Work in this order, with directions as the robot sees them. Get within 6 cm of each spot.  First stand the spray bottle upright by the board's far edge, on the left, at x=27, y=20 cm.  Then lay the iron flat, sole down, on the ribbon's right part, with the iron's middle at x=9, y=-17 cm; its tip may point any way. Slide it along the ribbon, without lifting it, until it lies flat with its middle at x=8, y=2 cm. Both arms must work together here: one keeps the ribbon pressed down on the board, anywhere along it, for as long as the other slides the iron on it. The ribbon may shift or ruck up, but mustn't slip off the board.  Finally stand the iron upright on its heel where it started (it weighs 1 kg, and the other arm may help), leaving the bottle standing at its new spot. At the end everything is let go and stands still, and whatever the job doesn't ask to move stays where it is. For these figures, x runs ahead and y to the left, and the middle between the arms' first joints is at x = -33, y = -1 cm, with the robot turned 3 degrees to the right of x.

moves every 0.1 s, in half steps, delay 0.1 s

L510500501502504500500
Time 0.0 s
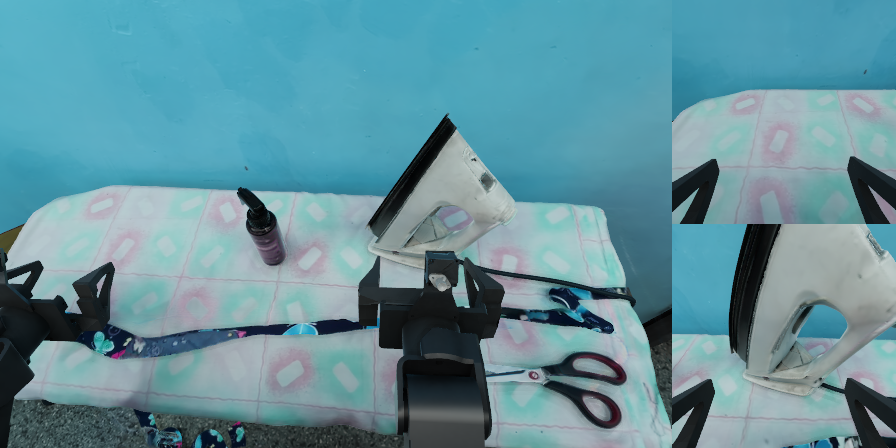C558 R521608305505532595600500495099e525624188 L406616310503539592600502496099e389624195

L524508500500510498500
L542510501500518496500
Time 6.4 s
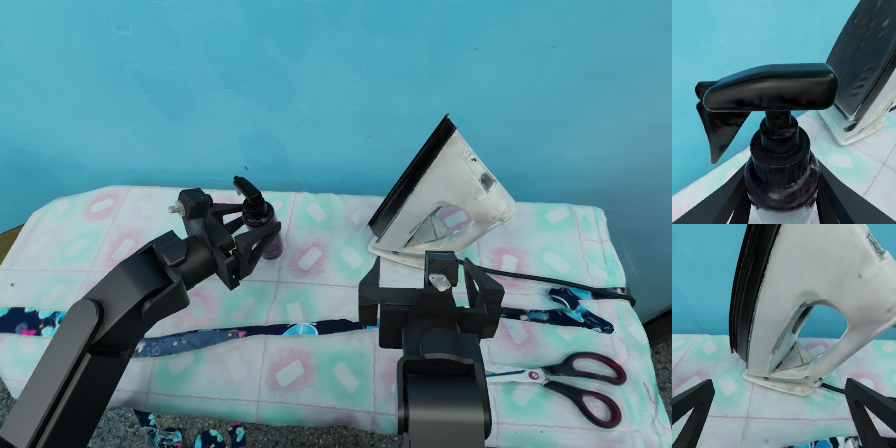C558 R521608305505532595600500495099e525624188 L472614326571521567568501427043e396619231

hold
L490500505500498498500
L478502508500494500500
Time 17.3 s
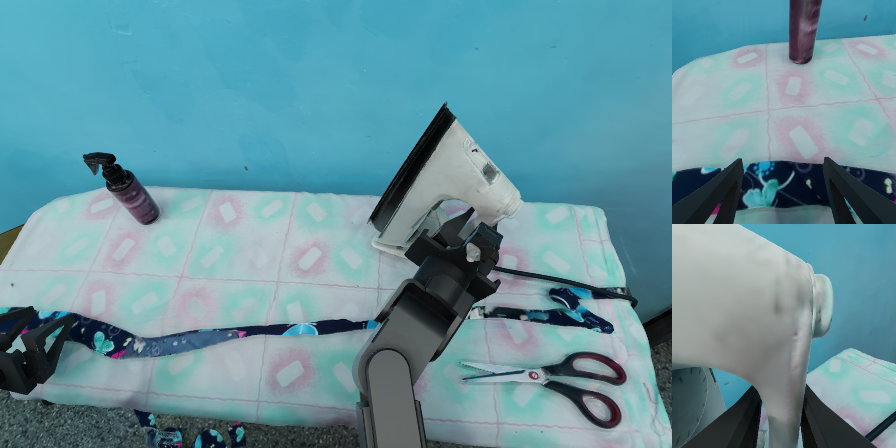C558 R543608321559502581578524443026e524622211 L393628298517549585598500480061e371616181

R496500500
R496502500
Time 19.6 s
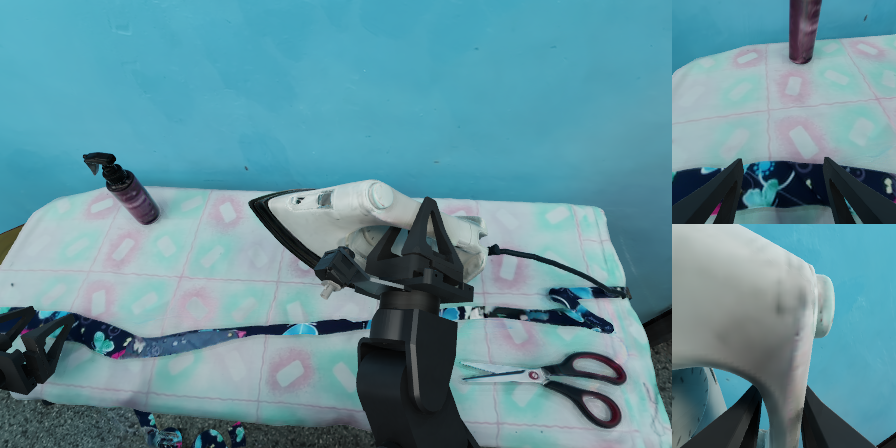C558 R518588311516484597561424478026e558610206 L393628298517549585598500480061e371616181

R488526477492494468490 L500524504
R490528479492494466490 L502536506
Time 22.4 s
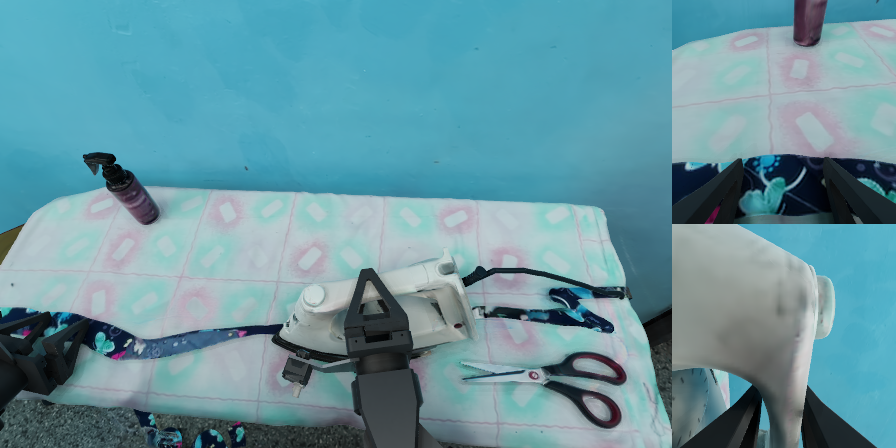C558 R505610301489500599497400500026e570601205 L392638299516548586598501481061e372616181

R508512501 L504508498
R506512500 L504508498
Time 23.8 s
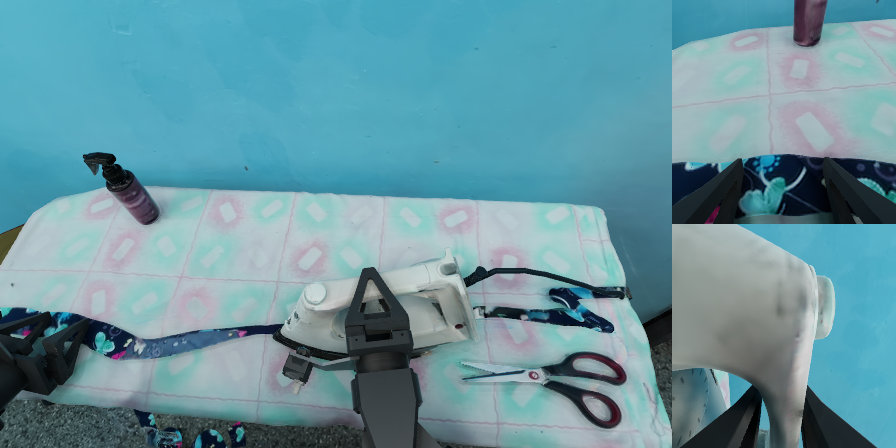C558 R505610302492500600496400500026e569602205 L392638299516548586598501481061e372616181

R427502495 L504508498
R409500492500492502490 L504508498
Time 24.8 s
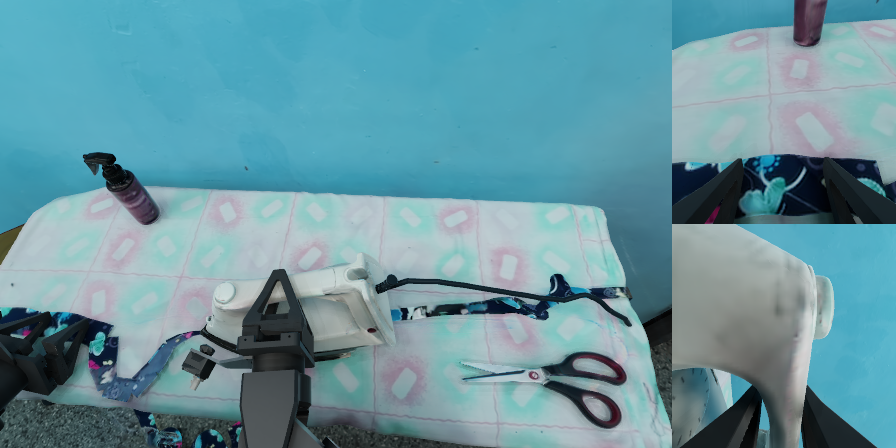C558 R477610302495500600496400500026e547614214 L392638299516548586598501481061e372616181

R435502488500492500490 L504508498
R427500491500492502490 L504508498
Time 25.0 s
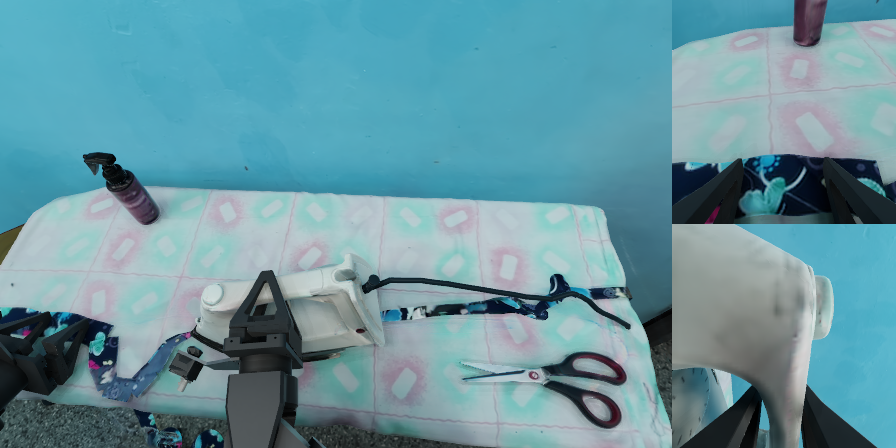C558 R474610302496500600496400500026e544615215 L392638299516548586598501481061e372616181

R437498488500490502490 L504508498
R445500488498490502490 L502508498
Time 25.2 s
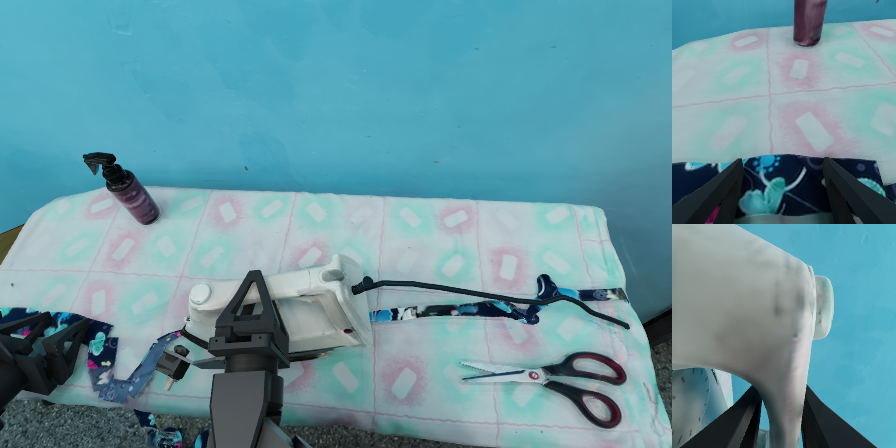C558 R470610302496500600496400500026e541616216 L392638299516548586598501481061e372616181

R449500489498490500490 L504508498
R447498490500490502490 L504508498
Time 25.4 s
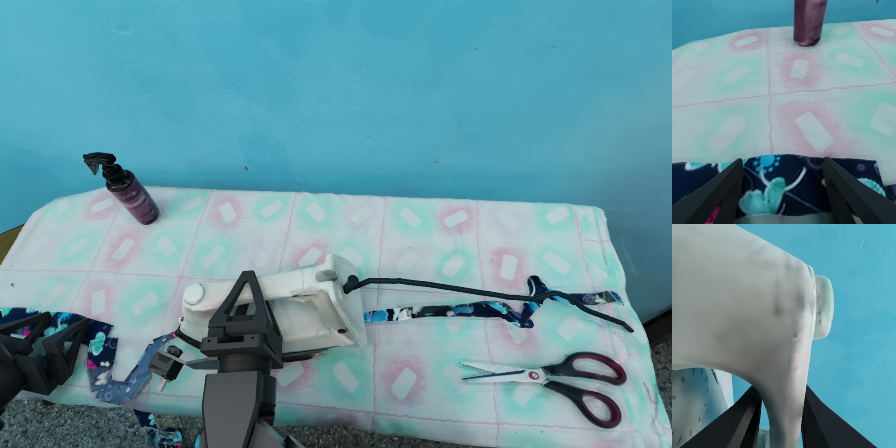C558 R468610302496500600496400500026e539617217 L392638299516548586598501481061e372616181

R447498488500490502490 L504508498
R451502487500490500490 L502508498
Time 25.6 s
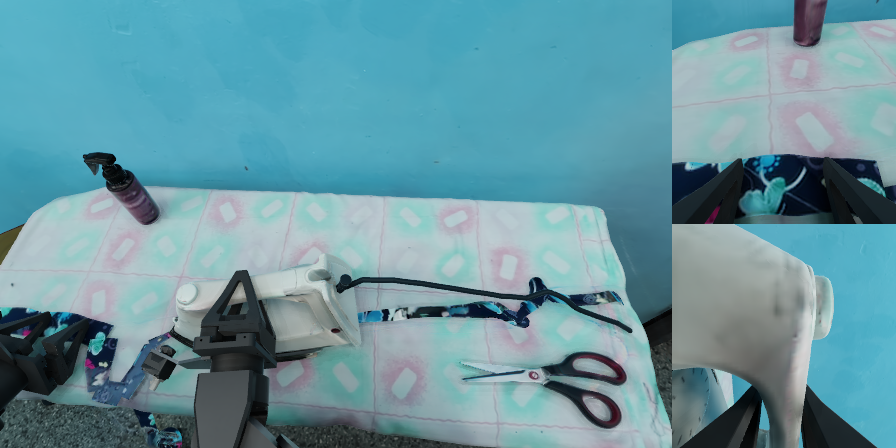C558 R466610302495500600496400500026e538617217 L392638299516548586598501481061e372616181

R457500487500490502490 L504508498
R455500487500490502490 L504508498
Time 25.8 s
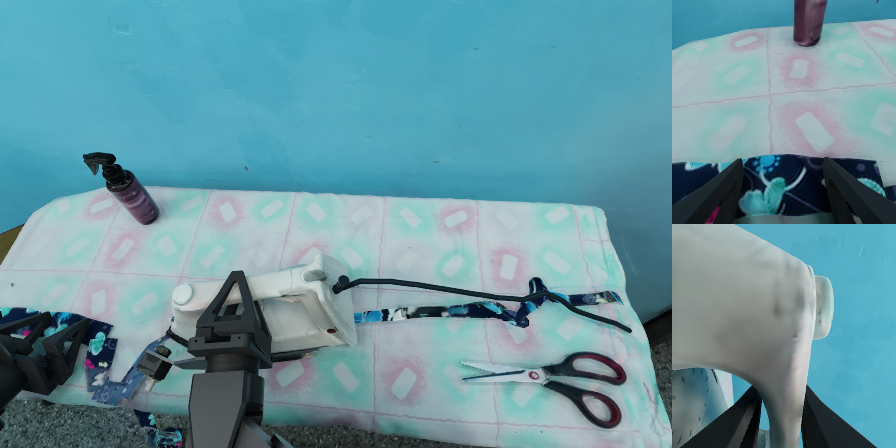C558 R465610302495500600496400500026e537617217 L392638299516548586598501481061e372616181

R453500487500490500490 L504508500
R451500487498490500490 L504508500
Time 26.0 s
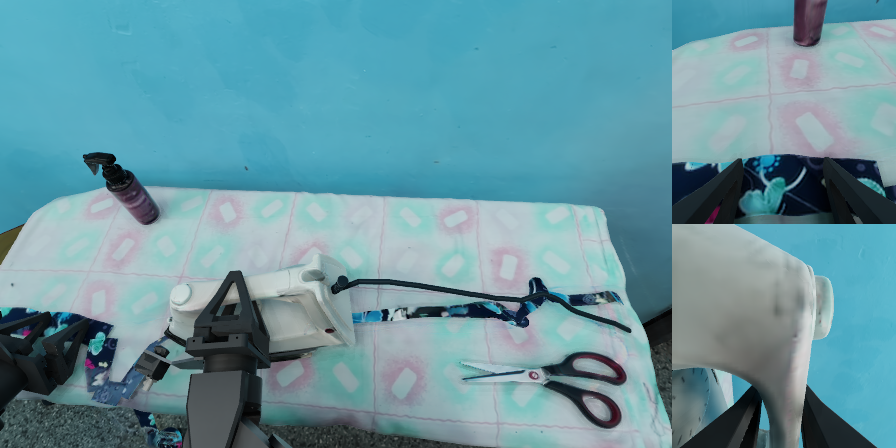C558 R464610302495500600496400500026e536617218 L392638299516548586598501481061e372616181

R457500487498490502490 L502508498
R465498486500492502490 L504510496
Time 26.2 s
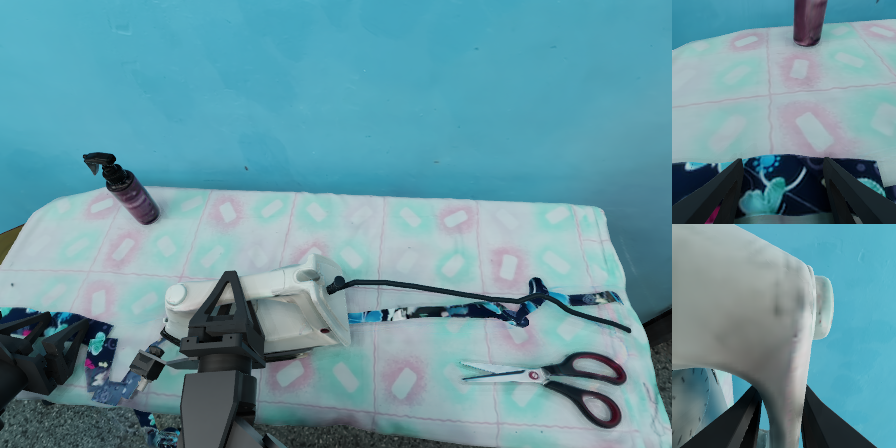C558 R463610302495500600496400500026e535618218 L392638299516548586598501481061e372616181

R467500488500492500490 L504510498
R467500488500490502490 L504508498
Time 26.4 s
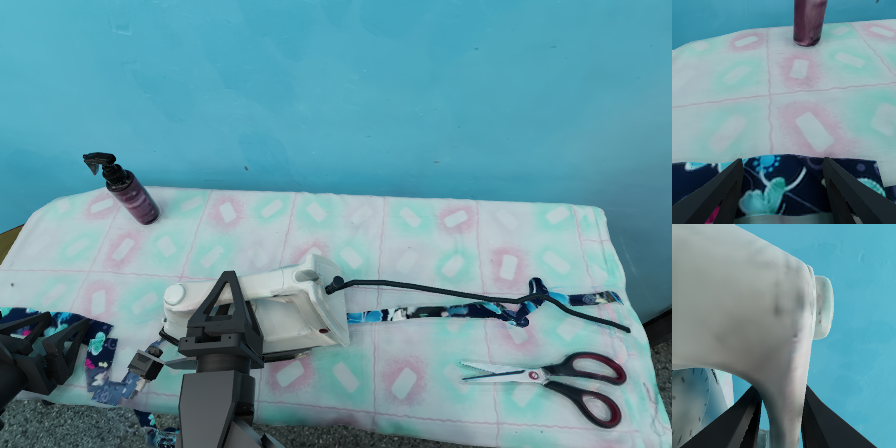C558 R463610302495500600496400500026e535618218 L392638299516548586598501481061e372616181

R467500488500490502490 L502508498
R473500490500492500490 L504508498
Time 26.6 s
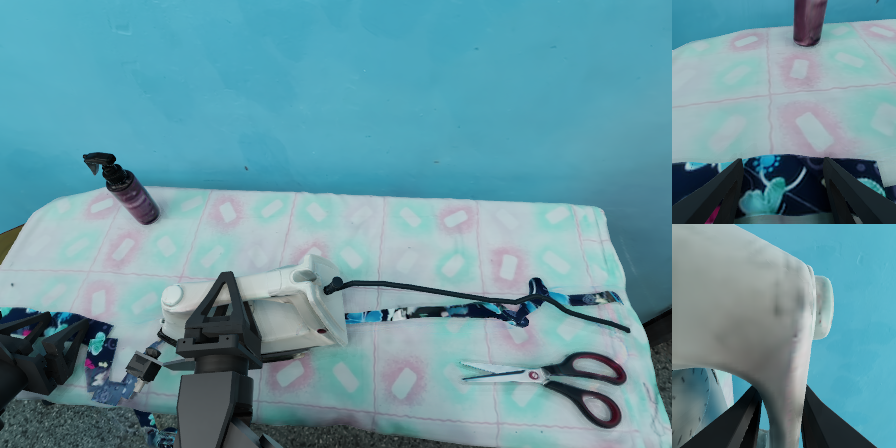C558 R462610302494500600496400500026e534618218 L392638299516548586598501481061e372616181

R481500493 L504508498
R492500497 L504508498
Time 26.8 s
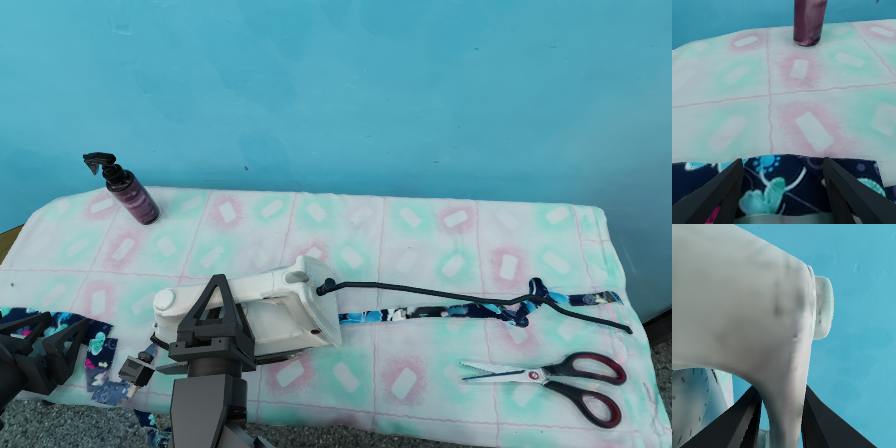C558 R460610301492500600496400500026e534618219 L392638299516548586598501481061e372616181

L504508498
L504508498
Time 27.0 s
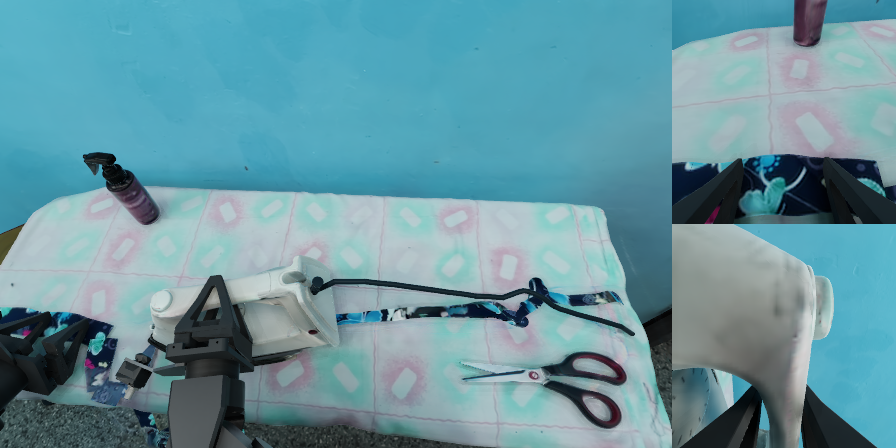C558 R459610301492500600496400500026e534618219 L392638299516548586598501481061e372616181

L504508498
L504508498
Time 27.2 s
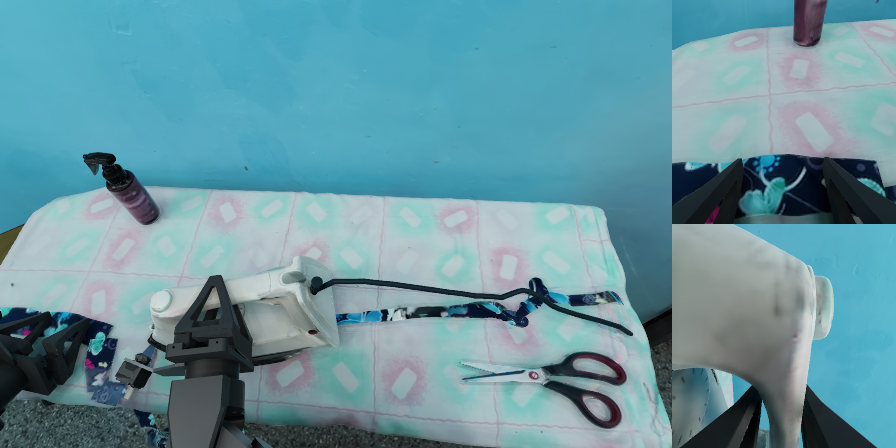C558 R459610301491500600496400500026e534618219 L392638299516548586598501481061e372616181

L504508498
R500494498 L504508498
R500486498 L504508498
R504470500500502504490 L504508498
R510456501500502506490 L504508498
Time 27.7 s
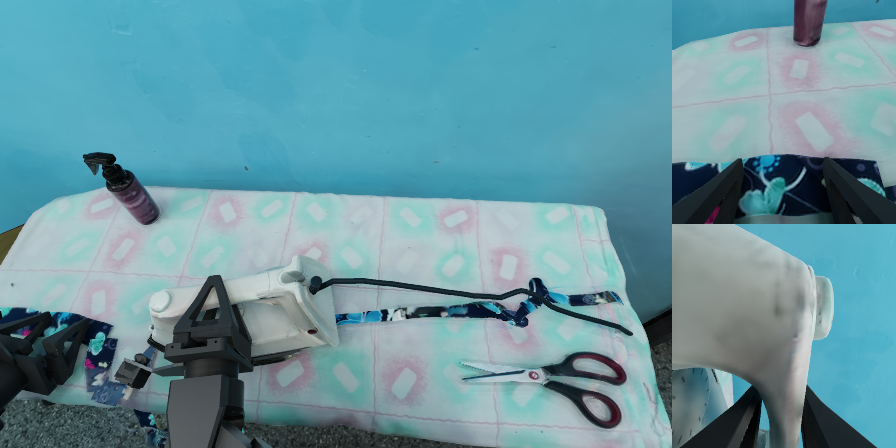C558 R459610300491501600496400501026e533618219 L392638299516548586598501481061e372616181

R524434506507504516490 L504508498
R543416515512510523490 L502508498
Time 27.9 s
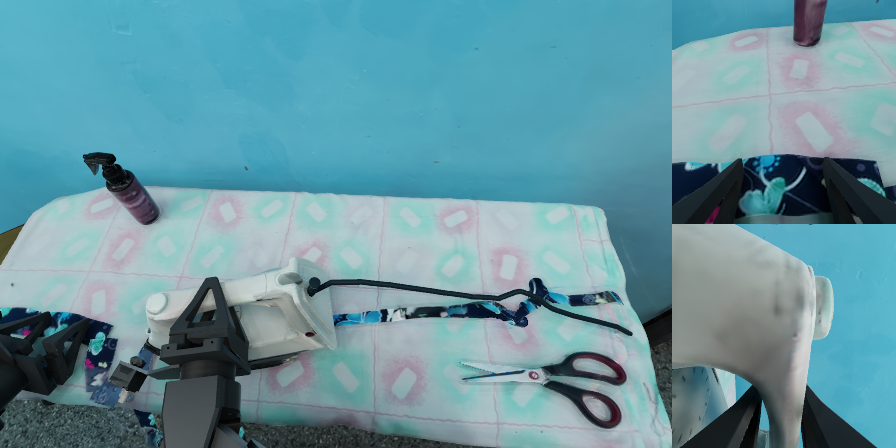C558 R458610300490504599496400504026e533618219 L392638299516548586598501481061e372616181

R566404522516514533490 L502502500
R582394524521518541490 L504498500
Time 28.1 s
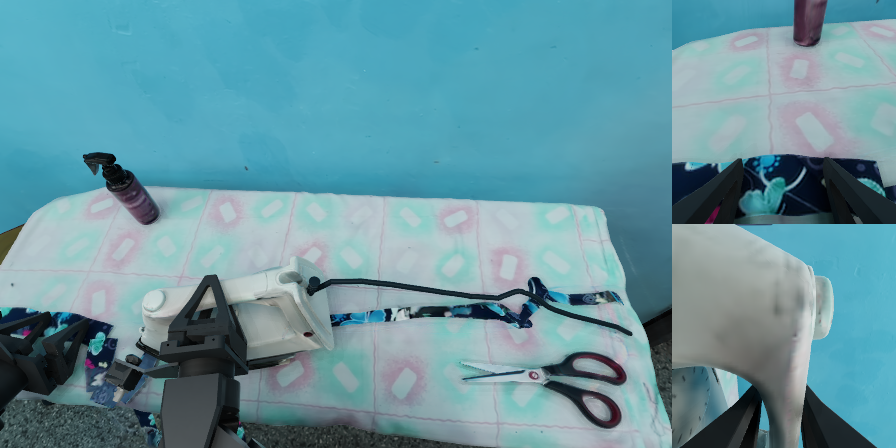C558 R459607300490504599503400504026e534618219 L392638299516548586598501481061e372616181

R590402522521520541490 L504486498
R590414520521518541490 L502472498
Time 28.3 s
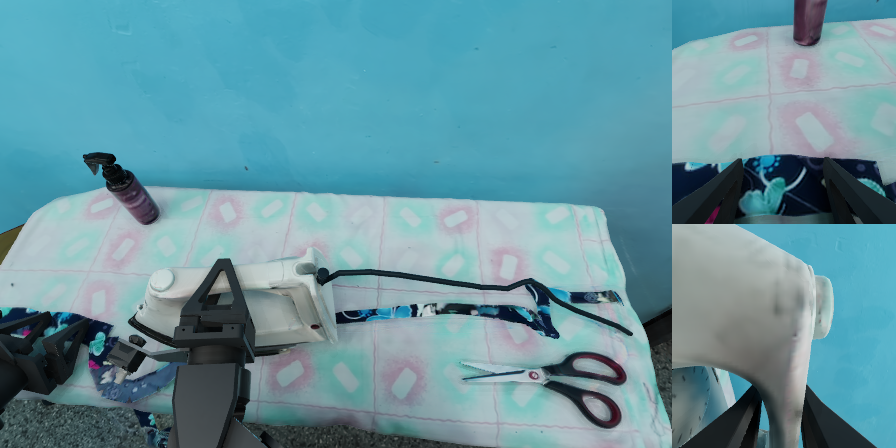C558 R465601302495499600516401500026e534618217 L392638299516549586598501481061e372616181

R589420518521518541490 L502450502504502500508
R591424518519518541490 L502432502506502500508
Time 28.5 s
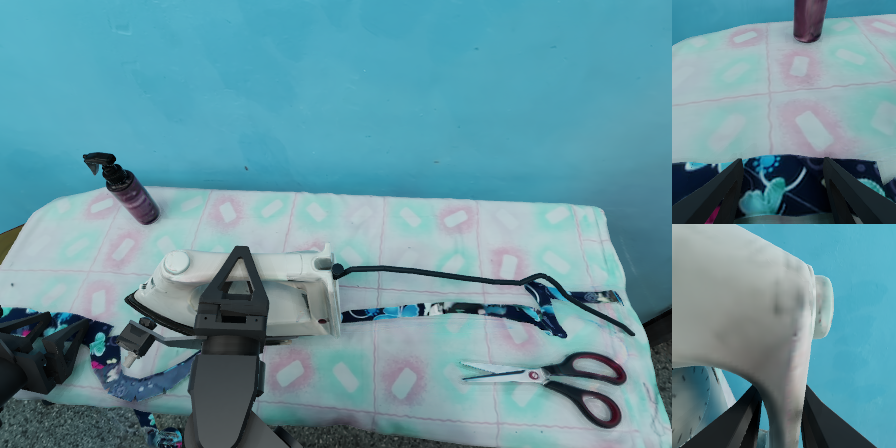C558 R471597304500496600529404496026e535618215 L393638299516551584598500481062e372617182

R589426518519518541490 L496416504508500501520
R587428516521518539490 L495402508512500501516
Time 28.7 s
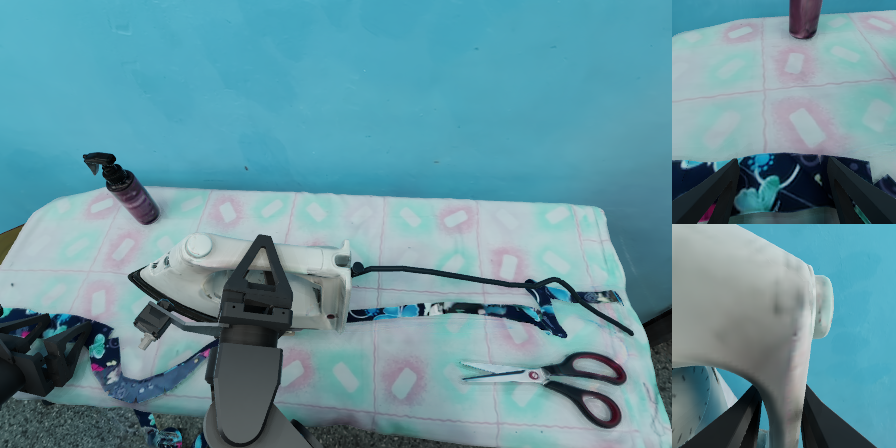C558 R477595306505494600541409492026e535619214 L394636298517554582598499480071e372617182

R587434516521518541490 L497406508514500501520
R585442514521518541490 L489412511514498503513
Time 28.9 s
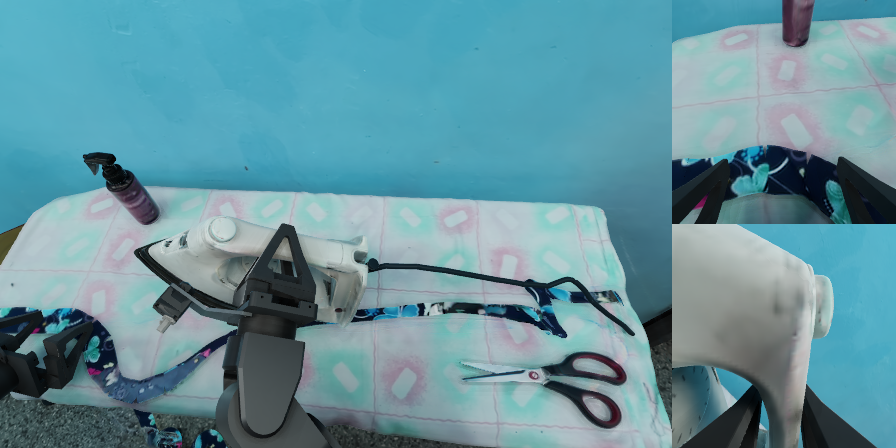C558 R483592308510491599552416487026e535619212 L396632297518554582598498479085e372617182

R585456514519520539490 L485422511512498501511
R585466516517520537490 L485432509512500501506
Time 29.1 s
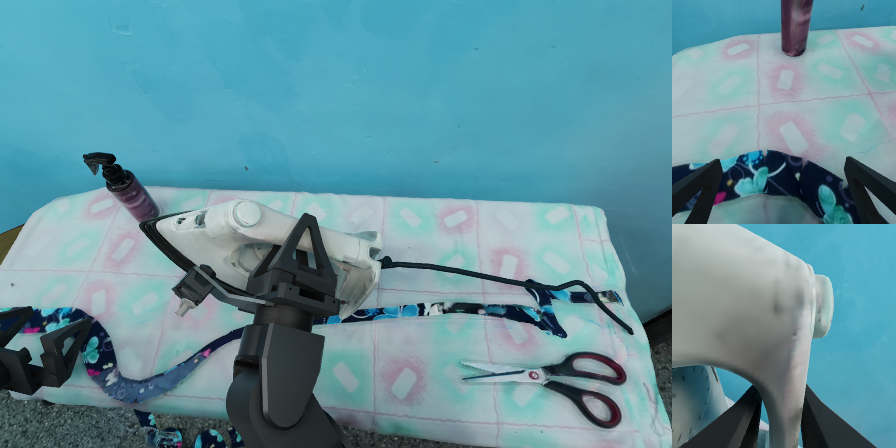C558 R489589309516489598563424481026e534620211 L396628297518554582598498479095e372617183

R585472516517518537490 L483444509512498503500
R585472514519518537490 L484452507512498503500
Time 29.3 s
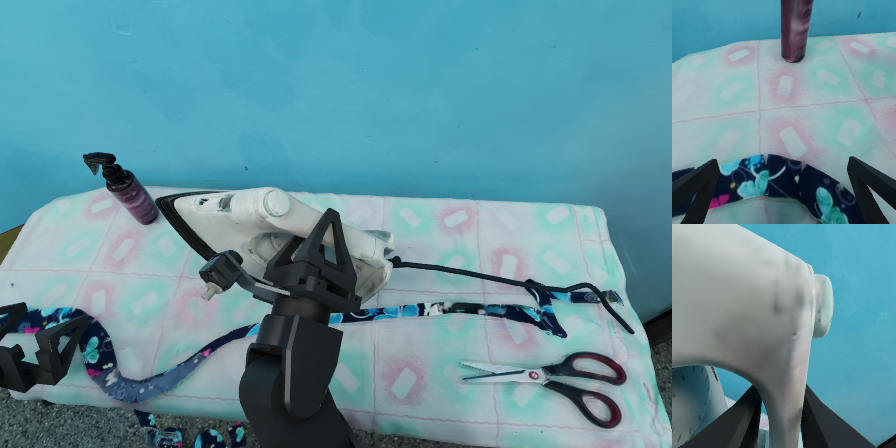C558 R495590311522489597571434477026e533621210 L396626298519554582598498479099e371617183

R587478514519518537490 L486456507512498503500
R587482514517518537490 L486458507510498503500
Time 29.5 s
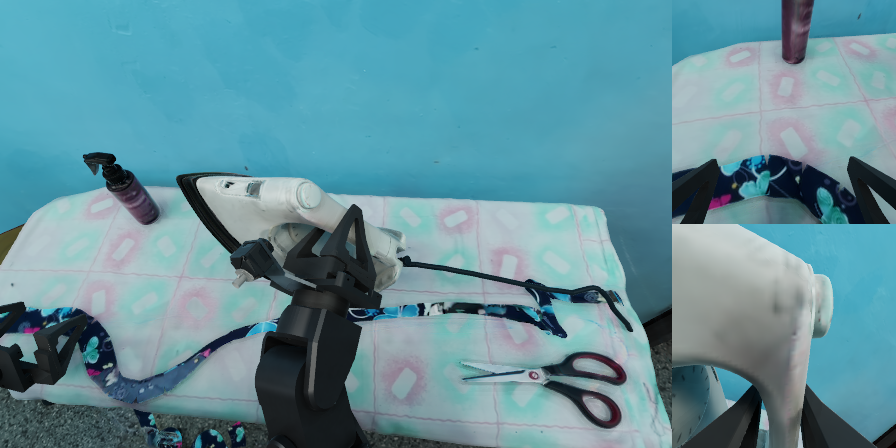C558 R501591313527489596578444472026e531621209 L396626298519554582598498479099e371616183

R587488512516520535490 L488458505510500501500
R587488510518520535490e478506498 L488456507510500501500
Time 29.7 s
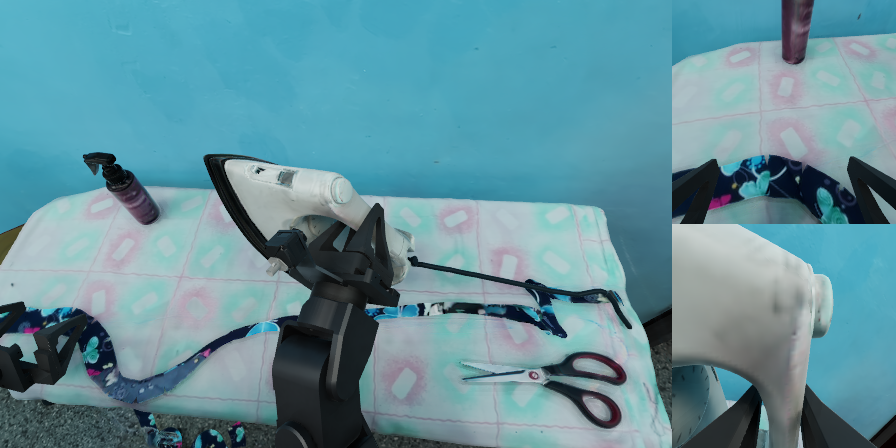C558 R507593314532491594583456467026e530622208 L395625298519553583598498479099e371616183

R585492510516518535490 L488468505508498501500
R585498510517518537490 L494482504
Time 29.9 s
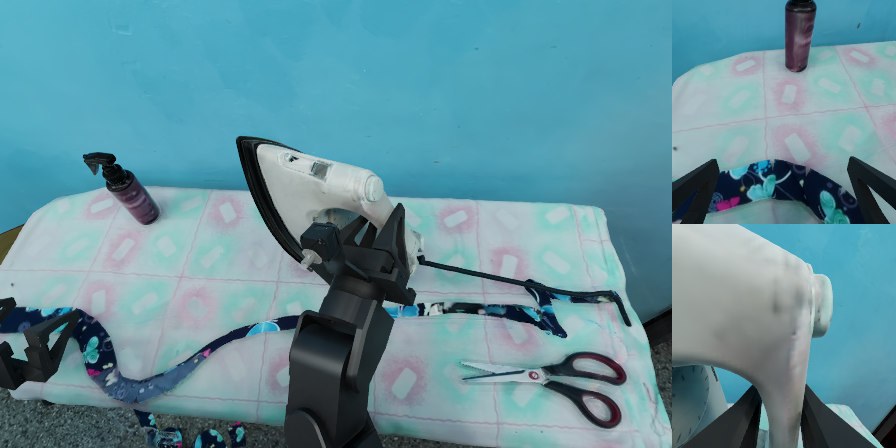C558 R513595316538493592587468462026e527622208 L394622298518551584598500480099e370616183

R587500510518520535490 L498494500
R587500512516520533490
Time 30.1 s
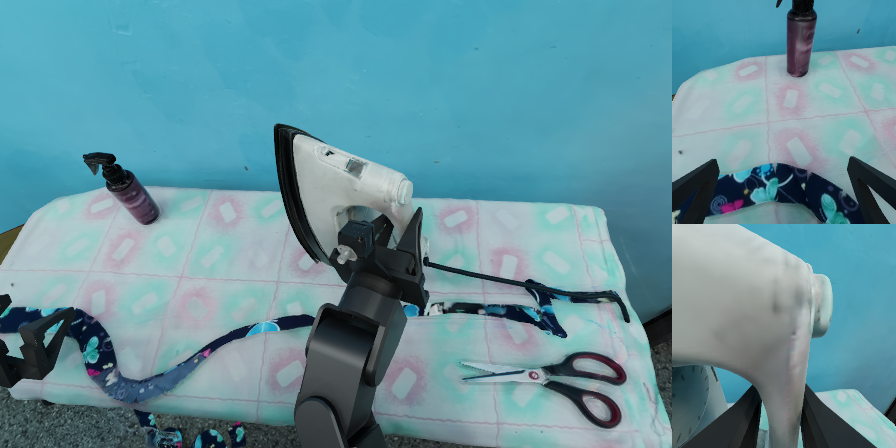C558 R519599317542496590589482458026e525623208 L394621299518550585598500480099e370616184

R585500514516518533490
R585494516520518531490
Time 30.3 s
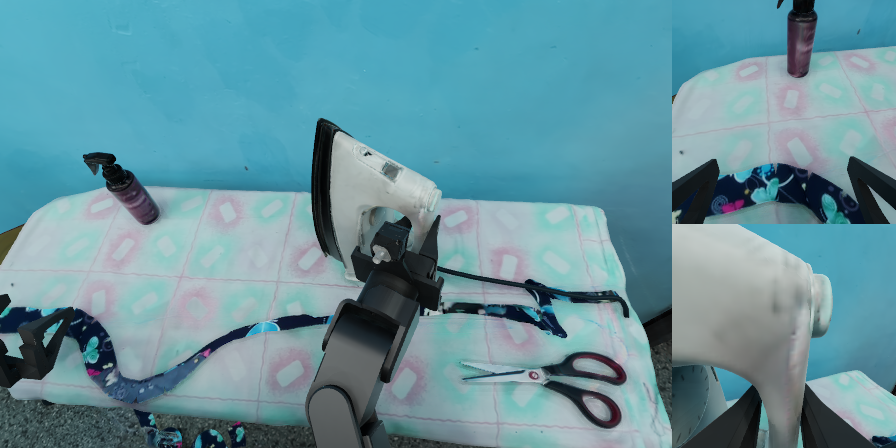C558 R525604318547500588588495453026e524623207 L394621299517550585598500480099e370616184

R563478512515514517490
R559480512513514515490
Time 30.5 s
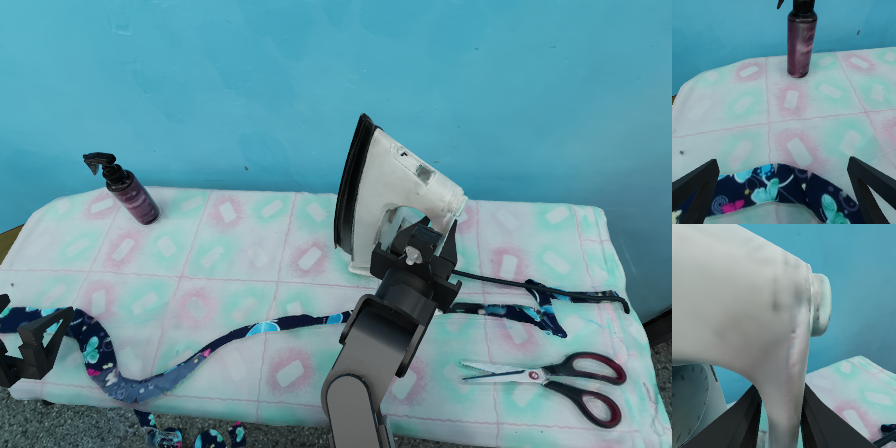C558 R530608319551503586586505449026e522623208 L394621299517550585598500480099e370616184

R559488512515512519490
R557486512513512515490
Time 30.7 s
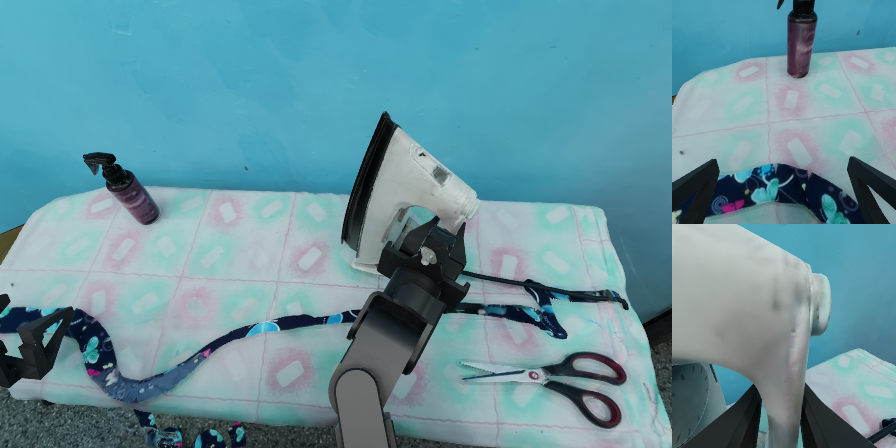C558 R533610320553504585584512447026e522623208 L394621299517550585598500480099e370616184

R551488509511510509490
R545492507509510507490
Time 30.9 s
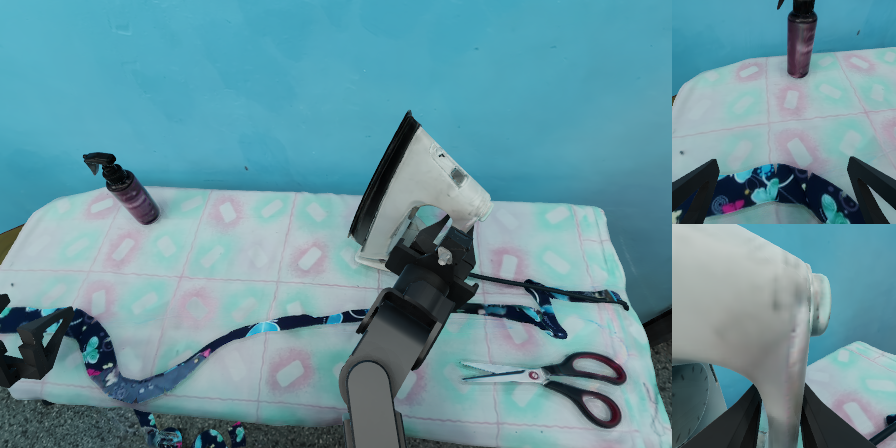C558 R536612320554505584582518446026e521623208 L394620299517550585598500480099e370616184

R542496505506508506490e515496511
R538494505506508504490e519496511
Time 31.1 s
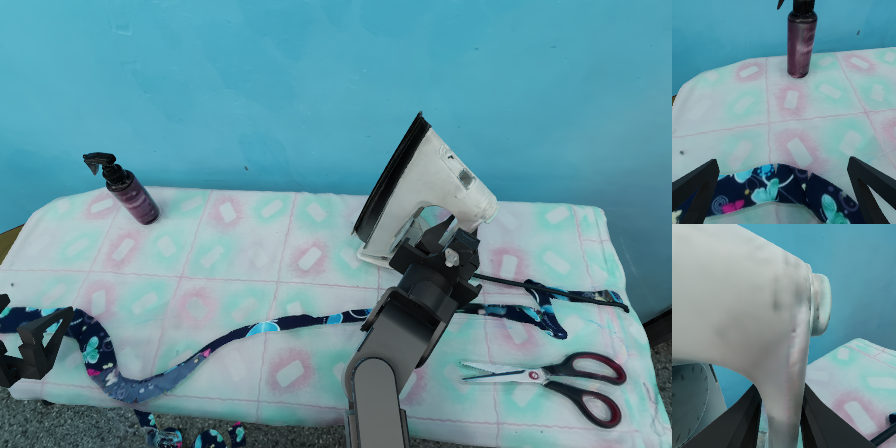C558 R537613321555506583581522445026e520623209 L394620299517550585598500480099e370616184

R532494504504506498490
R532496504
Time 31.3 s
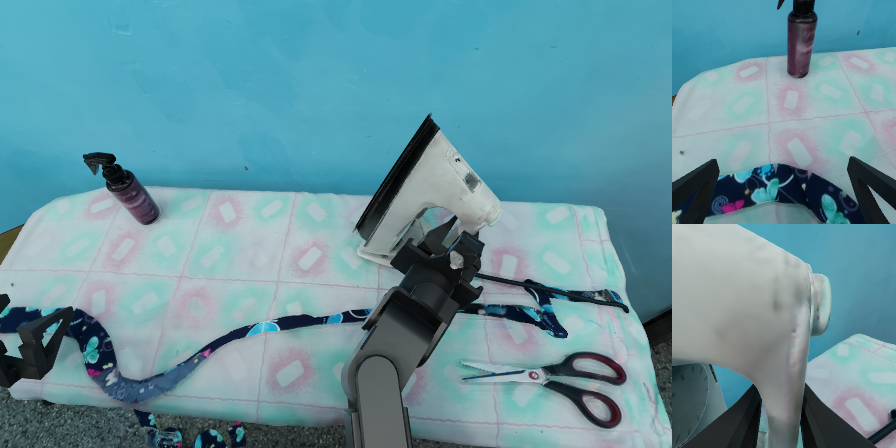C558 R538614321556506583580525445026e520623209 L394620299517550585598500480099e370616184

R532502502
R532502502
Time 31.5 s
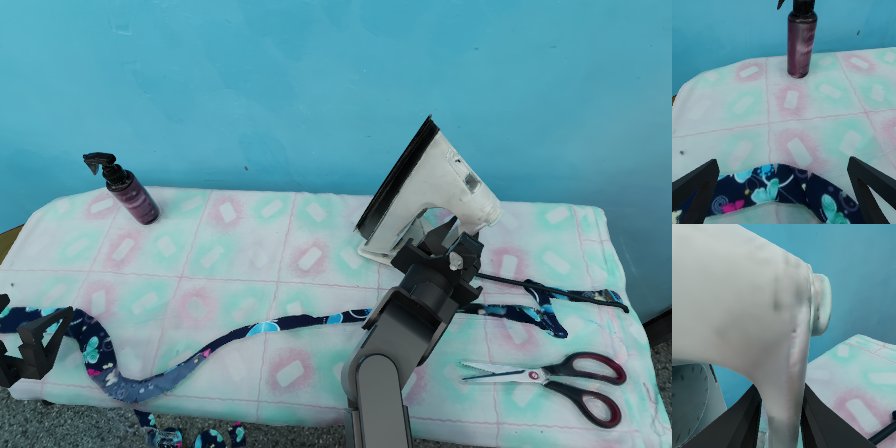C558 R538614321556504583579525445026e520623209 L394620299517550585598500480099e370616184

R528506502
R528510500
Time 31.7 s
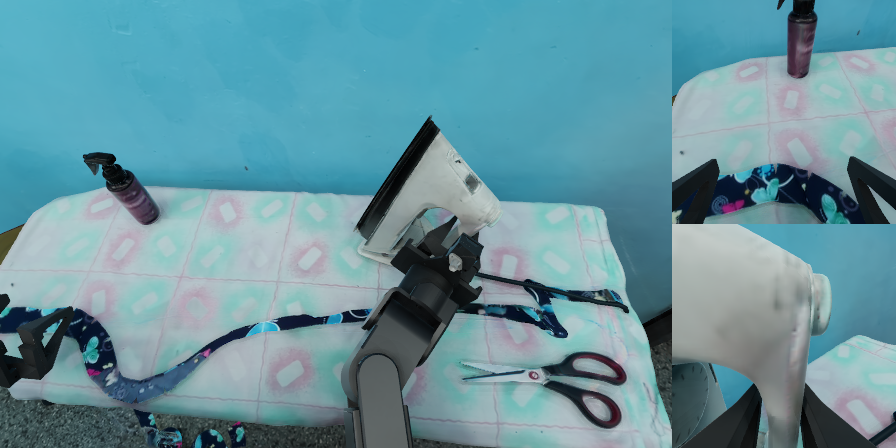C558 R538614321556503583579525445026e520623209 L394620299517550585598500480099e370616184

R528510500
R528510500e518496501
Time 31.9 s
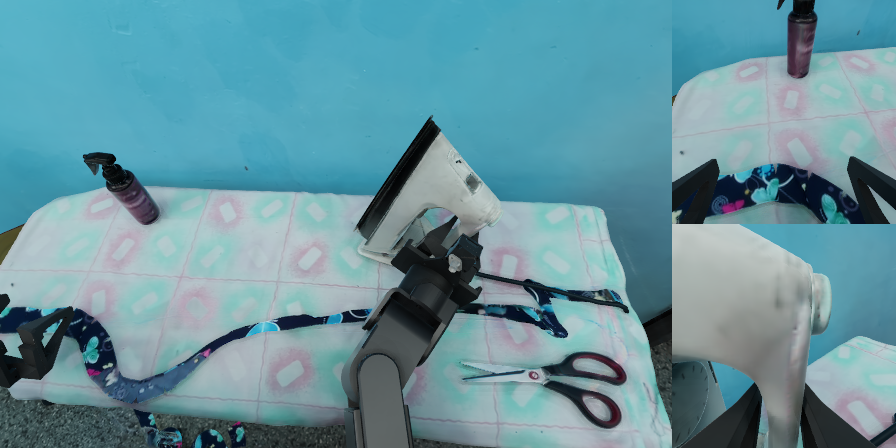C558 R538614322556502583580525445026e520623209 L394620299517550585598500480099e370616184

R528508500e518496503
R528508500
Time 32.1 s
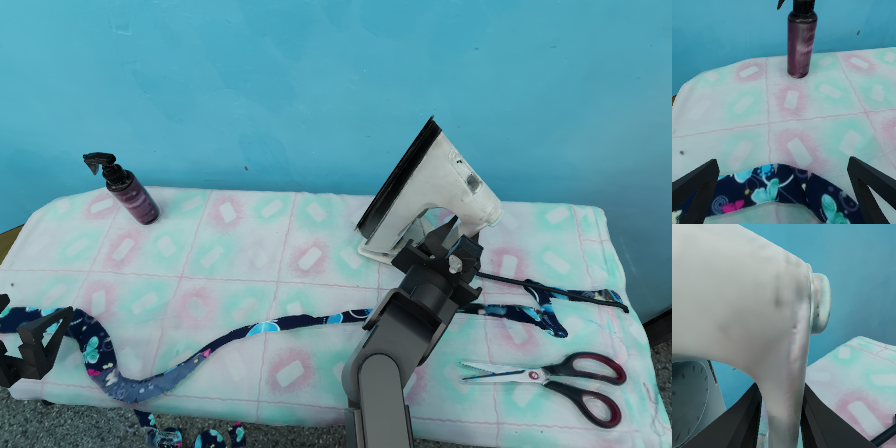C558 R538614322556502583580526445026e520623209 L394620299517550585598500480099e370616184

R530506498
R530506498
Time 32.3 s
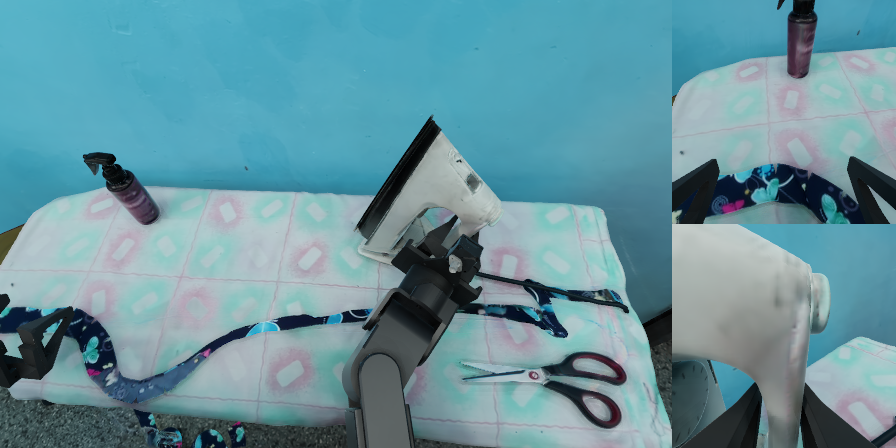C558 R538614322556502583580526445026e521623209 L394620299517550585598500480099e370616184

R524506498
R522506496
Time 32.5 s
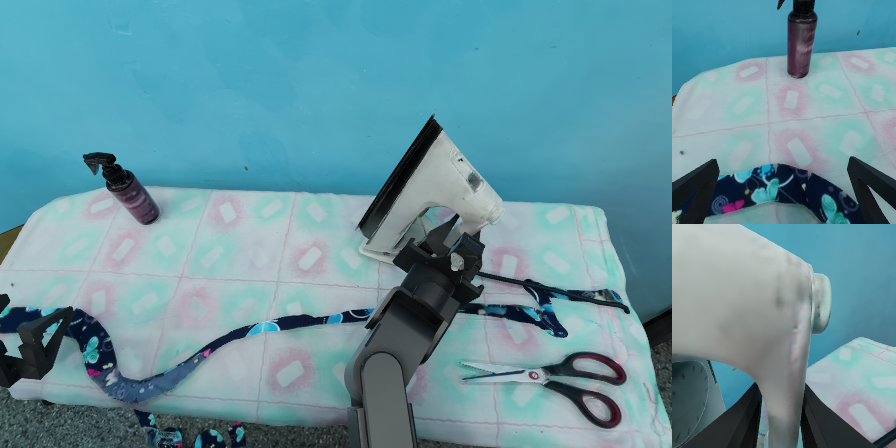C558 R539614322556502583580525445026e521623210 L394620299517550585598500480099e370616184

R518506495
R516506495
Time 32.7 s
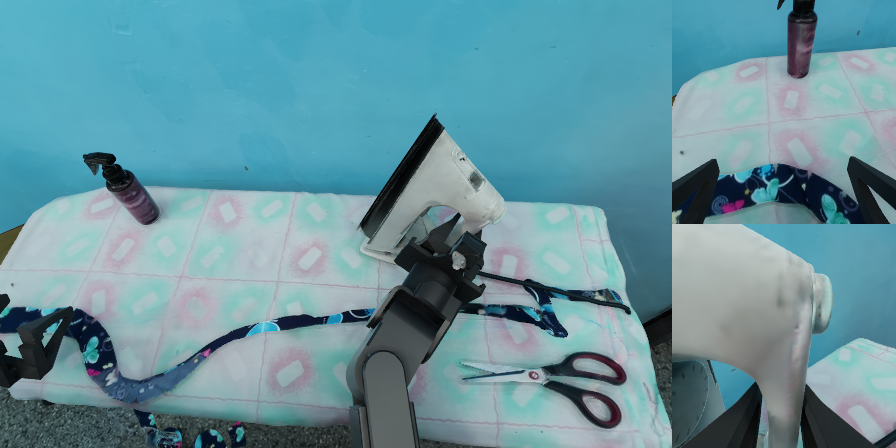C558 R539614322556502583580525445026e522623210 L394620299517550585598500480099e370616184

R514506495
R510506495
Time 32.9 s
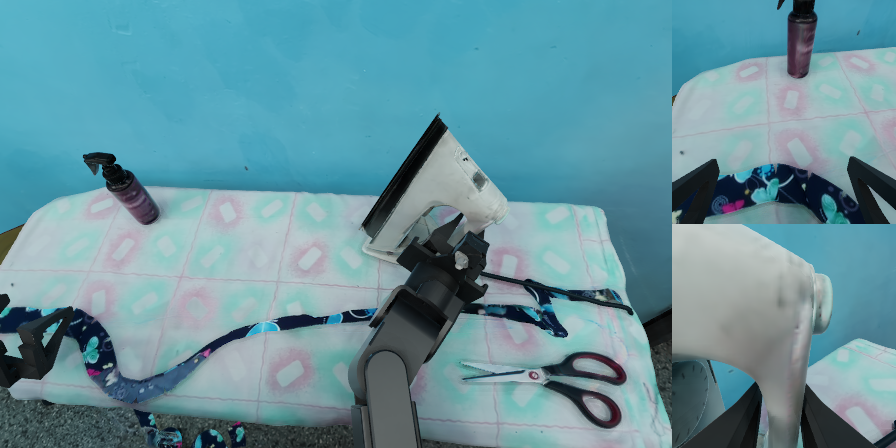C558 R540614322557502582580525445026e522623210 L394620299517550585598500480099e370616184

R506504498
hold
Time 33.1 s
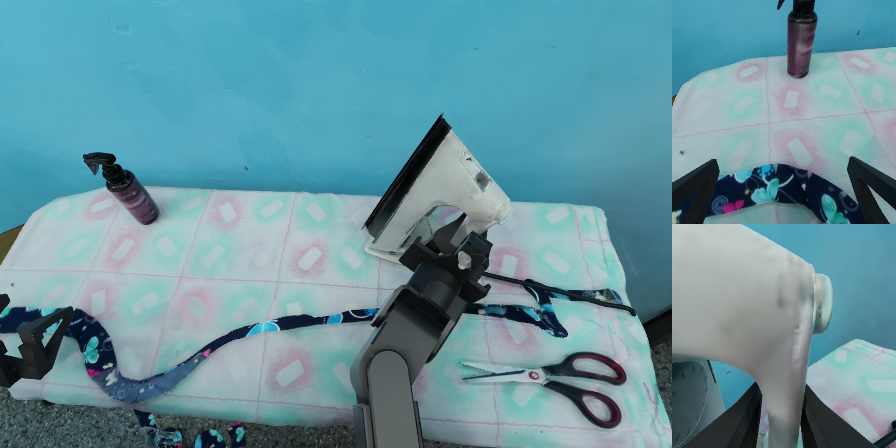C558 R541614322557502582579525444026e522623210 L394620299517550585598500480099e370616184

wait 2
R500502500500500502524
R500502500500500502524
